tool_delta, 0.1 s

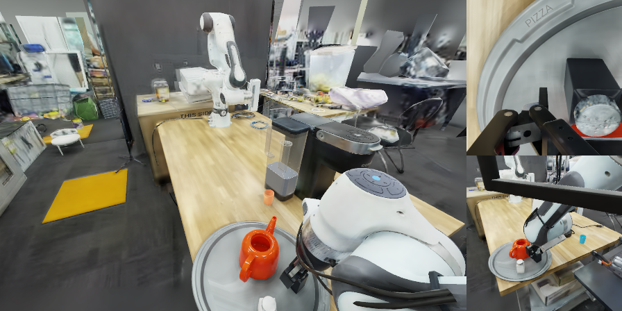R 162 496 263, -11 98 16, -80 0 -60, 63. Camera 531, 0 50 87, 100 -1 0

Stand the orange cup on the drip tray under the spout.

R500500498500499501499
